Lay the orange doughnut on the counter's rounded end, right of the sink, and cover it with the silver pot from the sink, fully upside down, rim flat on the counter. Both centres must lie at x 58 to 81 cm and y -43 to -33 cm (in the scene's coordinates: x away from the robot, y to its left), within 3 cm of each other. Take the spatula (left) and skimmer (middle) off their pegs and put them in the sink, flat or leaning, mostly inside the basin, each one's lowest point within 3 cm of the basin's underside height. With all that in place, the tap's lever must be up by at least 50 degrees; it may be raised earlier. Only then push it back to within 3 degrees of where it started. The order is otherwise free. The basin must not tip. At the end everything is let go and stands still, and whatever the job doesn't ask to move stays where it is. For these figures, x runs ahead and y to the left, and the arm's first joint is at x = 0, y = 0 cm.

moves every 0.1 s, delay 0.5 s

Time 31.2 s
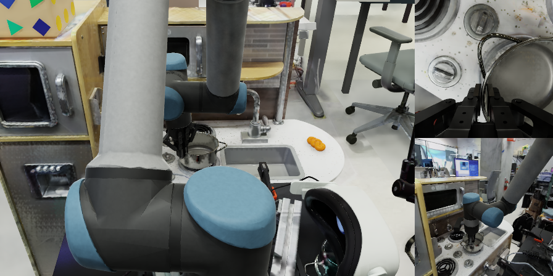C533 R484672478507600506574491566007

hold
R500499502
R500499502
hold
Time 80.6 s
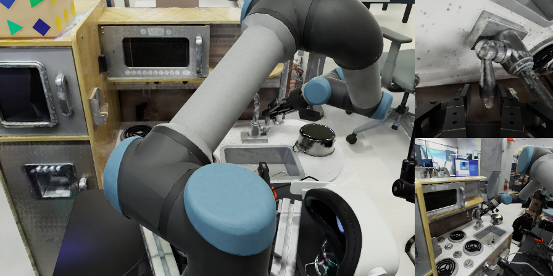C533 R555669536433564537428454449030

R491516505489508506500
R491515504491507505500
R491514503491506504500
R491513503492506504500
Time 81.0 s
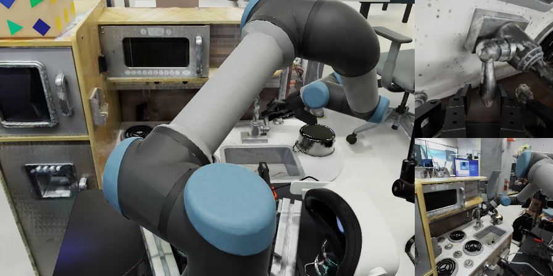C533 R555673539433564537426442467030

R491511503494504503500
R500500500500500500500
hold
hold
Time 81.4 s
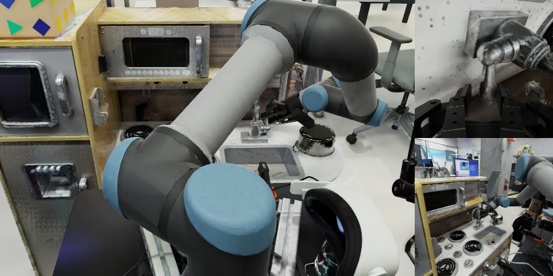C533 R555676539433564537427436478030

hold
R507493496499501500530
R514486491499500500530
R520476482500500498530
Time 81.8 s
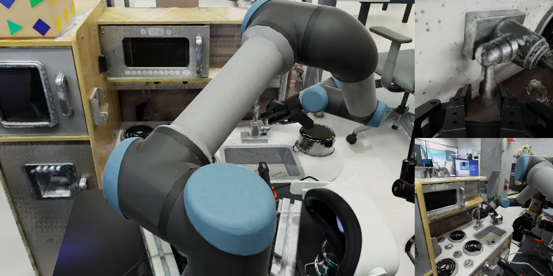C533 R555676539433564537427435480030

R525469473500500496529
R524461458501499490515
R523456446501498486500
R518460446501498485500
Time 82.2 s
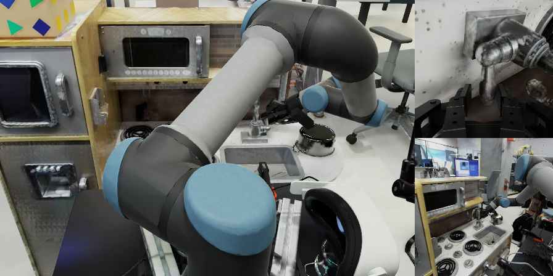C533 R555676539433564537427435480030

R514465450501498486500
R509476464501498490500
R506485476501499493500
R503491486500499496500
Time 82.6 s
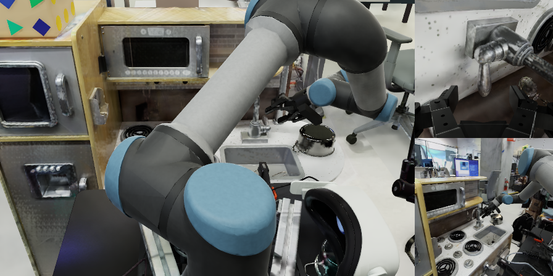C533 R561668532436567537424438480060

R502495493
R501497496
R501499497
R501499498
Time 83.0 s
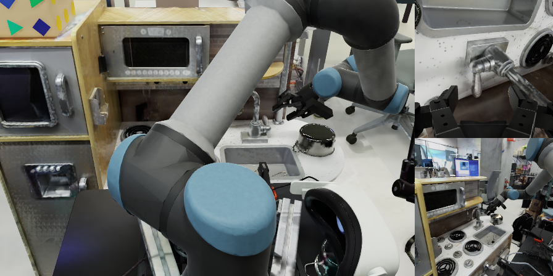C533 R564660521443573536418447478060

hold
hold
hold
hold
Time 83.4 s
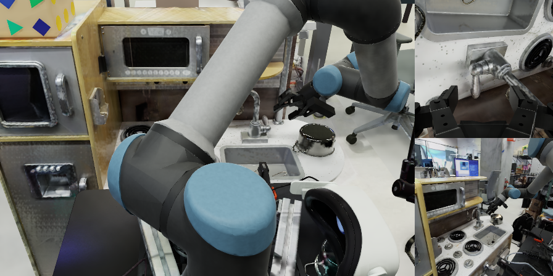C533 R564659520444574536417449477060

hold
hold
hold
hold
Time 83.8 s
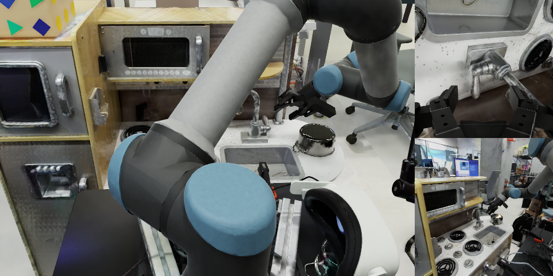C533 R564659519444575536417449477060

hold
hold
hold
hold
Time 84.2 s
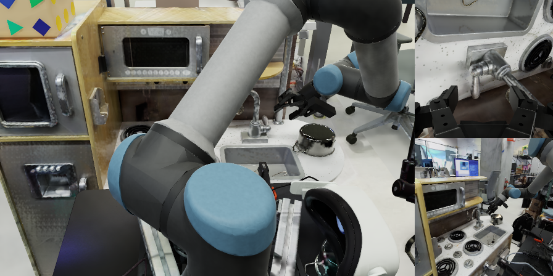C533 R564659519444575536417449477060

hold
hold
hold
hold
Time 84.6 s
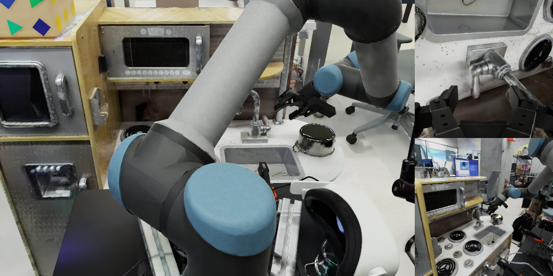C533 R564658519444574536417449477060

done
